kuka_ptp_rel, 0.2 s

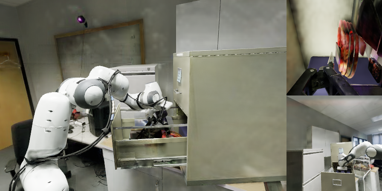R joints -10 18 -1 -101 -17 131 55, 672 -173 273, 16 -25 -95, 83 56 0, 62. Camera -177 -554 752, 81 53 -24, 54 -84 -5

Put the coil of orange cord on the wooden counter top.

PTP_REL {A1 -0.01, A2 1.20, A3 -0.32, A4 -0.14, A5 -0.12, A6 1.37, A7 0.09}
GRIP(62.2)
